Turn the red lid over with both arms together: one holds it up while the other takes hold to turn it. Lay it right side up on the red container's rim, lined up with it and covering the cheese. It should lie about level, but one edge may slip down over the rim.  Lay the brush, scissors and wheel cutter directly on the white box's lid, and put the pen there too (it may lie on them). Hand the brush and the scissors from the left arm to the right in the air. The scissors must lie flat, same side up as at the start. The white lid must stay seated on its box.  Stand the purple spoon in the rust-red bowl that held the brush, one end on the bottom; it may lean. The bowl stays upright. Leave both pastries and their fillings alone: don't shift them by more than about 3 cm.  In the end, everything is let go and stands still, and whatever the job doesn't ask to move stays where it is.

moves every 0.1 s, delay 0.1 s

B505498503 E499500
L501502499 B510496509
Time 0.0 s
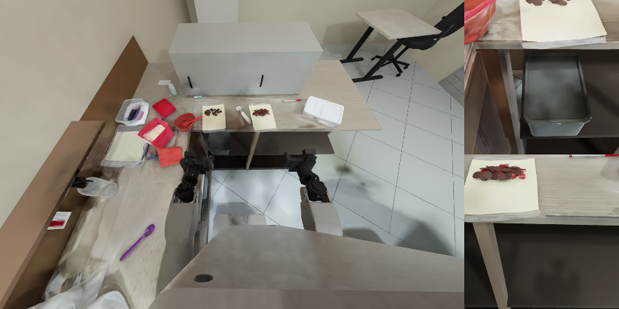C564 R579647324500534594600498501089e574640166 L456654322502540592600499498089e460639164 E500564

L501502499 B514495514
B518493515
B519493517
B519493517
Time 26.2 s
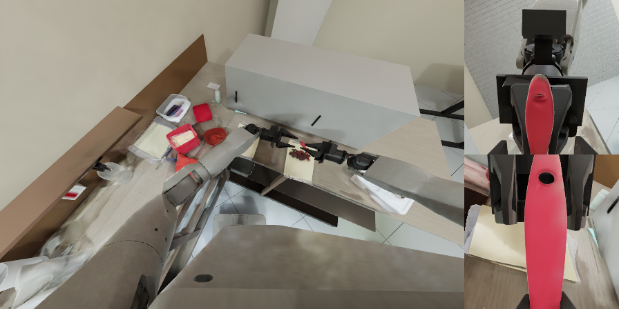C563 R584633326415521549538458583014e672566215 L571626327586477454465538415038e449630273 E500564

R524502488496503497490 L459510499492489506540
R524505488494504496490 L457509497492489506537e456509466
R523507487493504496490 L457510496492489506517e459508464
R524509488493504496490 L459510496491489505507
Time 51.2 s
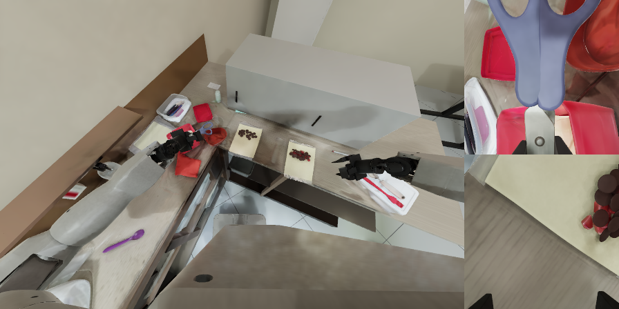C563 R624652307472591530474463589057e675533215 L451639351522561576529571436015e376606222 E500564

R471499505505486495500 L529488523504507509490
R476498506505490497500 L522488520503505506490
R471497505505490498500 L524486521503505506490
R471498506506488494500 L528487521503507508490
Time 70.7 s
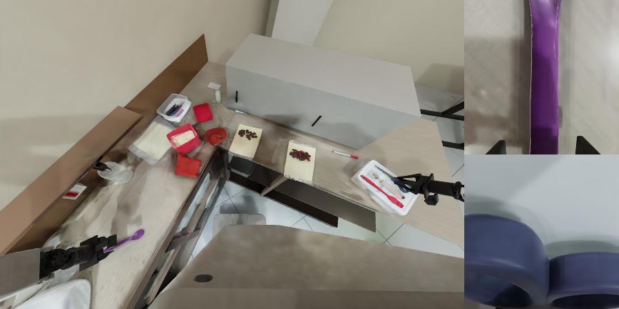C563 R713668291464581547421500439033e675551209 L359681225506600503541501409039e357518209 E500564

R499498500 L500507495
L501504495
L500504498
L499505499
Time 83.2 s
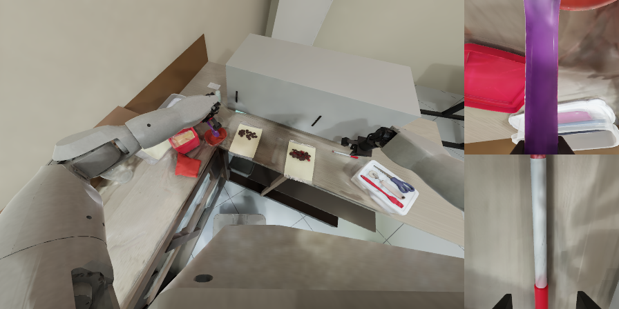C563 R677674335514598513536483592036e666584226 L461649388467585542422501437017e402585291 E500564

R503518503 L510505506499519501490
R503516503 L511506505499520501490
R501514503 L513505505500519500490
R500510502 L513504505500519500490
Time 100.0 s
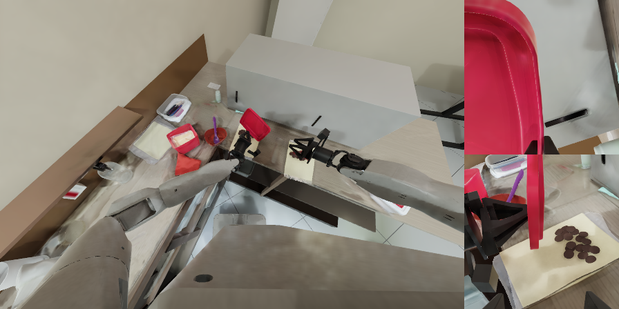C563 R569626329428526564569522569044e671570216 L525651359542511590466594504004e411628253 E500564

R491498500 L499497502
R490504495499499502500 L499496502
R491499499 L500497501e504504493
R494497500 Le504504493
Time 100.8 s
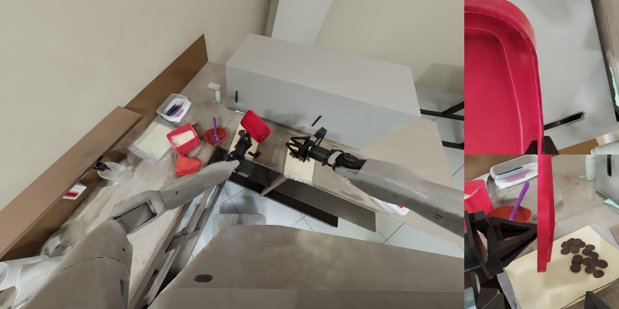C563 R565626329427524564568523569044e670575216 L525651358542511590467594504004e412629251 E500564

L499497502
L499497501
hold
hold
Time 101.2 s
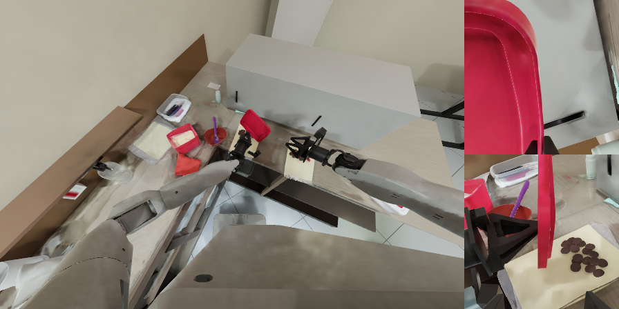C563 R565627329427524564568523569044e670575216 L525651359541511590467594504004e412629251 E500564

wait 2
L500498501
R492505506
R484512513 L500498500
R476516519500499502500 L500498500
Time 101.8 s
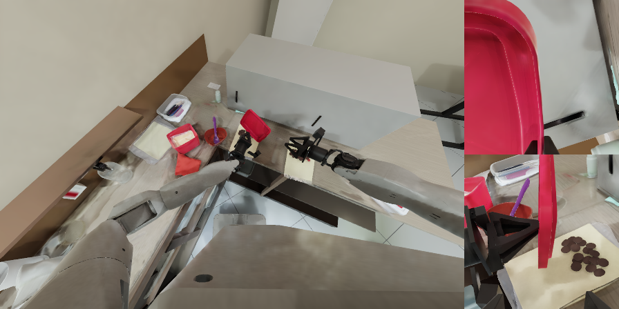C563 R563629331427524564568522570044e668580218 L525651359541511590467594504004e412629251 E500564

R474517521
R473517521499499502500
R476514519 L500498500
R483508514
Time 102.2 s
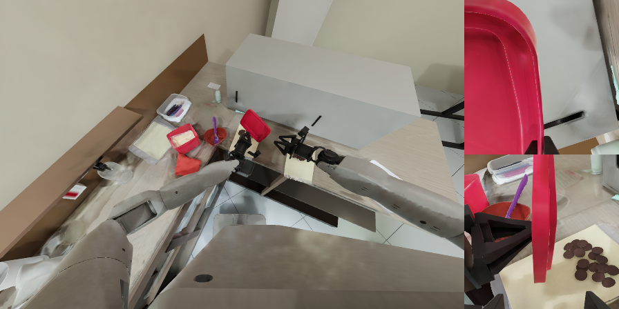C563 R553636339426524563567524570044e661594223 L525651359541511590467594504004e412629251 E500564

R485505511 L500498500
R488504510 L501498500
R490503511499500500500
R490502509
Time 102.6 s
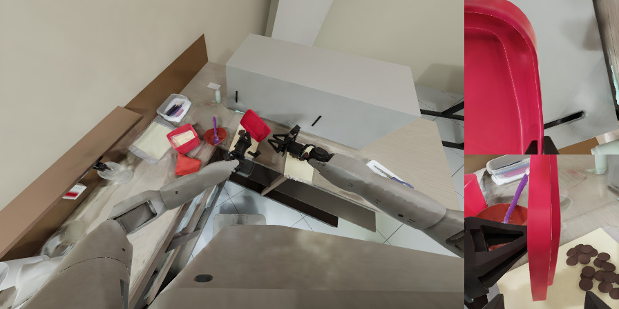C563 R549639343426524562567525570044e656601226 L525651359541511590467594504004e412629251 E500564

R492501506
R495501506
R495501505
R495501506
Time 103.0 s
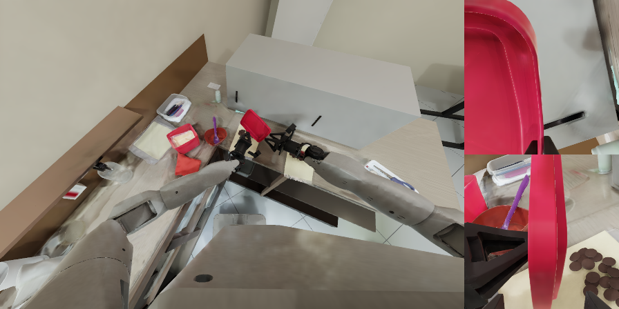C563 R546640345426524562567525570044e654604228 L525651359542511590467594504004e412629251 E500564

R494501506
R495500505
R498500503
R500499502e497503498
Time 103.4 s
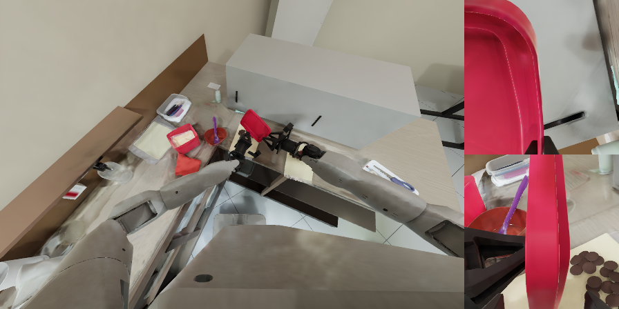C563 R544640346425524562567525570044e652606230 L525651359542511590467594504004e412629251 E500564

R501499502500500500460e498502498
R501499501500500500460
R501501499500499500469
R501501499500499500483
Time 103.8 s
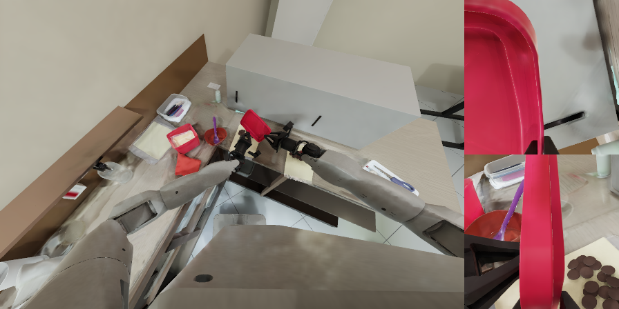C563 R544639347426523563567524570017e652606230 L525651359541511590467594504004e412629251 E500564

R500500499500500500484
R500500499500500500484
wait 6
R500498500
R500498500
R500498500
R500498500
R500498500
R500498500
R500498500
R500498500 L500498500500500500522
R500498500 L499498500500500500522
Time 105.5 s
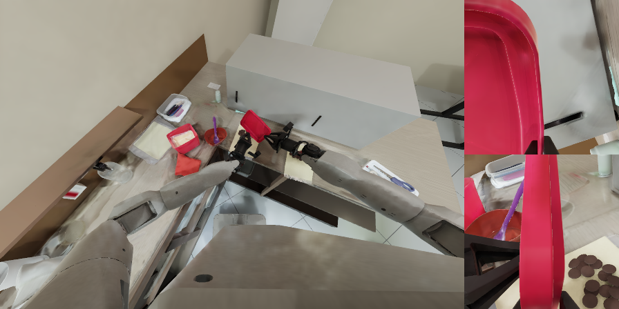C563 R544640347425523562567524570017e652606229 L525651358542511590467594504007e412629251 E500564

R500498500 L499499500500500500518
R500497501
R500496502
R500497501
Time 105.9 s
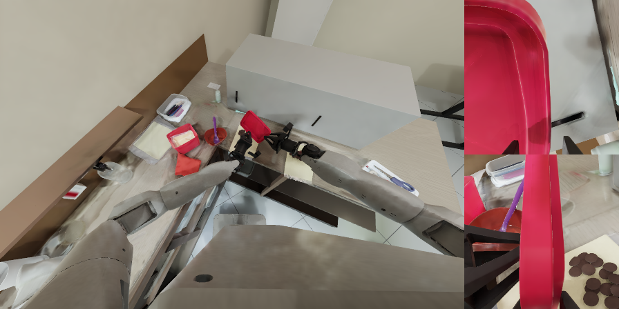C563 R544641347425524562567525570017e652607229 L525651358542511590467594504025e411629250 E500564

R500497501
R500497501 L493496487
R500498501 L487494473499500499500
L484495469
L478498475496499496500
R500498500 L475493482495499491500e482496471
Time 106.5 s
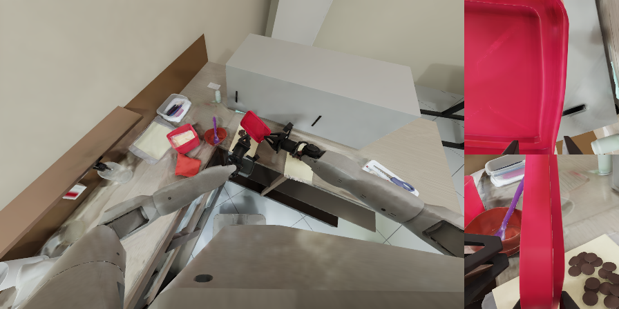C563 R544641347425524562567525570017e652606230 L520649350542512590469595502025e405628245 E500564

R505497506501499499490 L472487489493499487500e483496470
R510496513503499499490 L472488492492499485500
R496494517510498496490 L472491492490500484500
R478491518516497495490 L471488493491500483500
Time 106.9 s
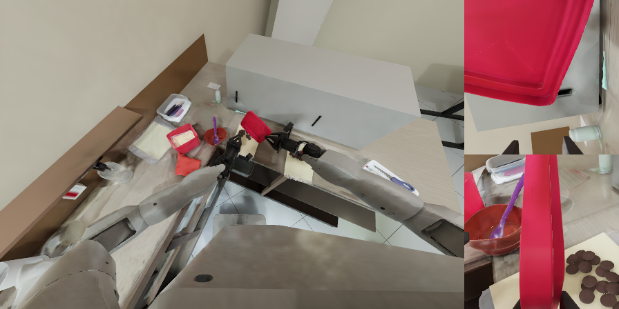C563 R547642350425524562566518572017e650608231 L509643348543512589490599491025e398626235 E500564

R464487516519495495490 L468487494490499483500
R459488513518494496490 L468487494490499483500
R463488515518495495490 L470487493491500483500
R466488517518496495490 L470488493491500483500
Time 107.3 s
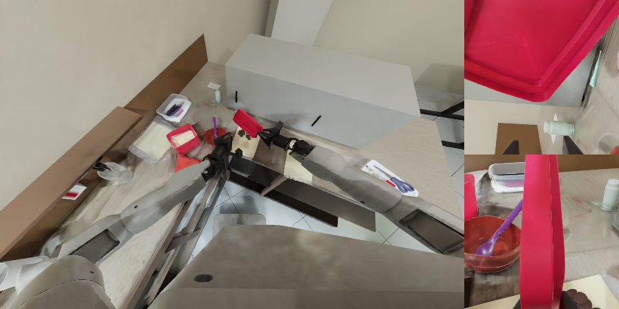C563 R532640354422516561560494579017e643613238 L497636348545513588516596478025e391622228 E500564

R466486517519496495490e473516519 L469488494490499483500
R464486516519496495490e471516519 L469487494490499483500
R463490513518495495490 L469486493489499484500
R463490513518494496490 L469487492489498484500
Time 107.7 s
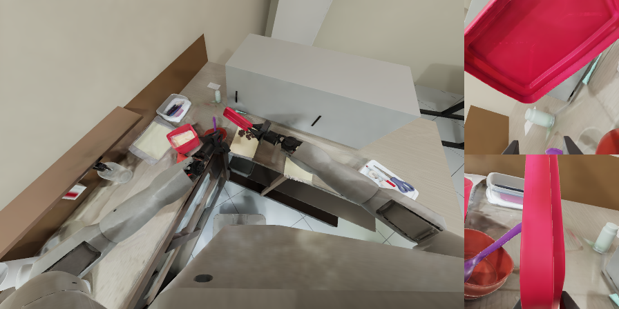C563 R520637360419508559554468578017e634619246 L484630348547514587539585465025e384616221 E500564

R465489514519494496490 L468486492488497485500
R466489514519495495490 L468488491487497486500
R466490512518494495490 L468488490487497488500
R466492509518493496490 L468488491486496489500
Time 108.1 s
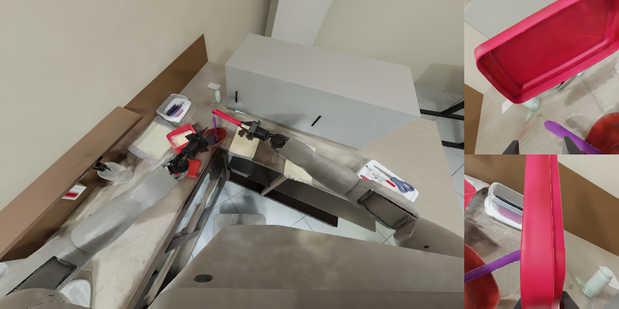C563 R507636365415502552543444571017e624622254 L471624346546520587558568454025e377608215 E500564

R467493509518493496490e471505519 L469489490485495490500
R467494508518493496490e471504518 L469489490485494491500
R466497505518492497490 L469490489484494493500
R468495506518492497490 L469492488483494494500
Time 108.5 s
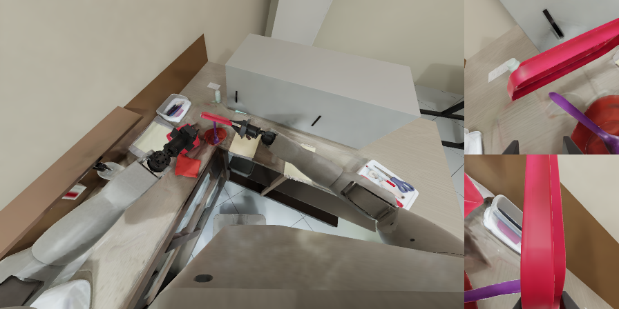C563 R495636367410496543531425558017e615623262 L457618344542531585570548448025e371600210 E500564

R469497506517492496490 L468491487483493495500e491481485
R469497505517492496490 L469492487482493495500e494486486
R469497504518491497490 L470493486481493495500
R469498502518491497490 L470493487481492496500
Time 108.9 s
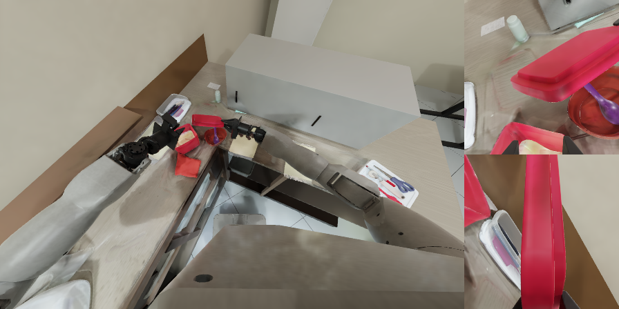C563 R484638369405494531519411541017e605623270 L444613341536549579578530446025e368593205 E500564

R469499502517491496490 L469491488482492497500
R470499502516491496490 L471490489482493496500e491479500
R480495503510494498490 L481493493489496497500e488475501
R483494503509495499490 L484497494490497499500
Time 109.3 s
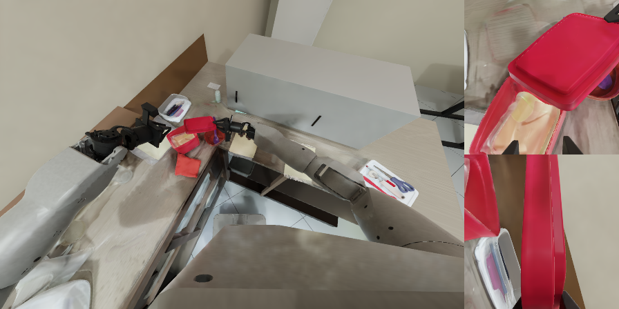C563 R473640369402496519508403524017e596621277 L433607338532563571585515449025e366589204 E500564

R484496500509495499490 L483499493489496499500
R485501502509495498490 L482496494489495498500e492479502
R488497502507496499490e492486515 L484493497493496499500e489473502
R488496502507497499490e493485516 L489499495493498500500
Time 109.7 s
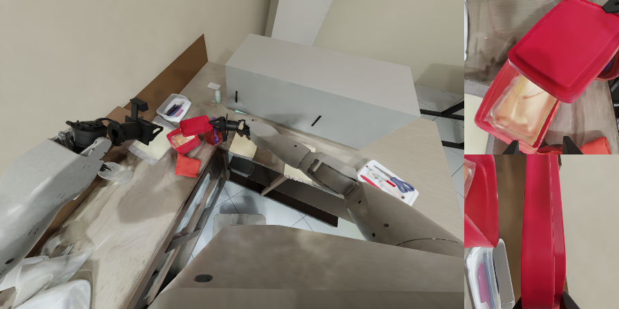C563 R469642369401497512504401513017e591618281 L426605337530570565588507452025e363583205 E500564

R488493503507497499490 L492501495494499500500
R490491505506498500490 L492501496494498499500e494480501
R491495503505498499490 L492498498496498499500e492476501
R491497500505497499490 L492500497495499500500
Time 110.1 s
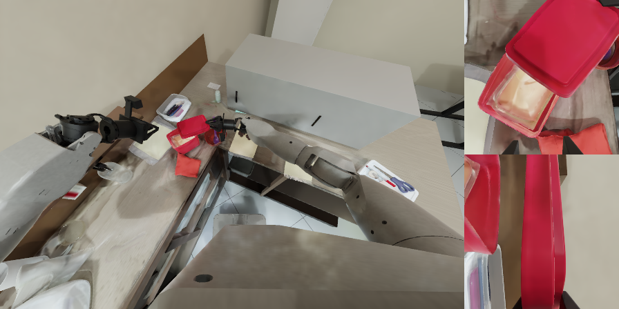C563 R465641370400498508502400505017e588615286 L423604336529574561589503454025e361577206 E500564

R491499499504497499490e494486512 L494502496494499499500
R491496500504497500490e495485513 L494501497495498499500
R495492504503499500490 L496498499e498491500
R498489507 L498498500e498492500
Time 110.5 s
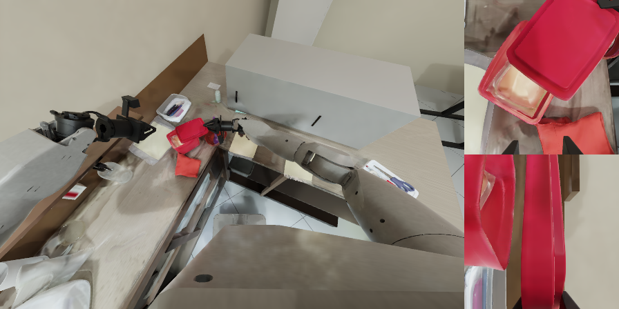C563 R462643368400501504499400501017e587612288 L421605335529577557590499456025e359573206 E500564

R500493503
R500496501 L501503498
R500497500
R500497500
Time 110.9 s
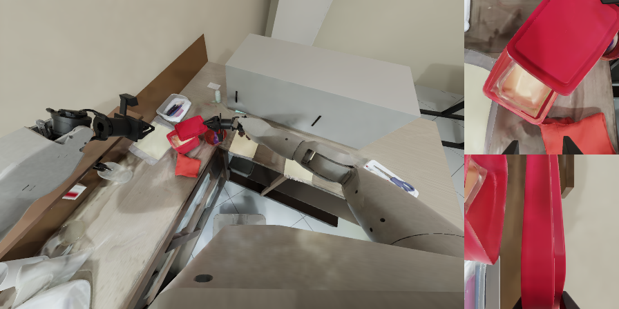C563 R462642369400500505500400500017e585612289 L421604335528577557590500455025e359572206 E500564

R500497500
R500497501
R500497500
R499497500
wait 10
R490504499
R479510498
R471514496500499499490
R470511493 L500498500
R474509494
